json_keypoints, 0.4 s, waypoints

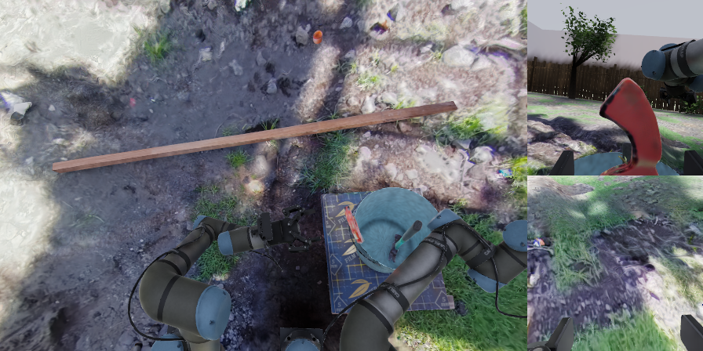R 230 -957 541, -33 -75 -57, -92 40 0, 88. L 397 -270 516, 18 -97 17, -98 -16 13, 88. Camera 149 -199 1563, 36 9 -93, 3 -100 -9
{"right": {"points": [269.7, -867.3, 610.1, 279.3, -979.0, 541.2, 180.7, -935.8, 541.5]}, "left": {"points": [375.9, -153.6, 495.7, 344.4, -278.4, 522.6, 449.8, -261.6, 509.0]}}

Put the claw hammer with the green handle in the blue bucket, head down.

{"done": true}
